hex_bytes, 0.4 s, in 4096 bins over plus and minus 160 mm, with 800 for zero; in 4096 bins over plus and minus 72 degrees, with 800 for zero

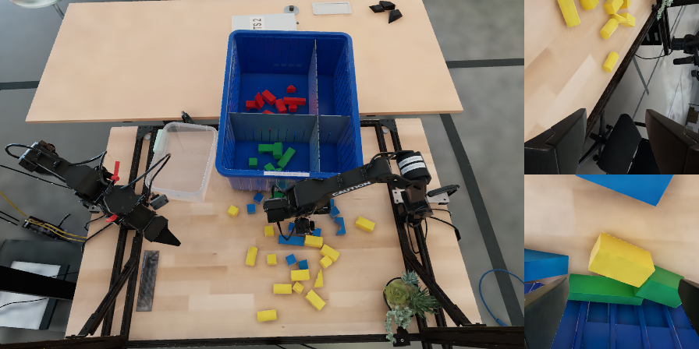R 98 955 354, -3 94 34, -100 0 -8, 73. L -239 805 201, 71 57 -42, 46 -82 -35, 42. Camera 1026, -1 90 44, 100 1 0

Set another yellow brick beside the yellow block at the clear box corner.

8117FE97A7F88057E915C80080080080080080079A
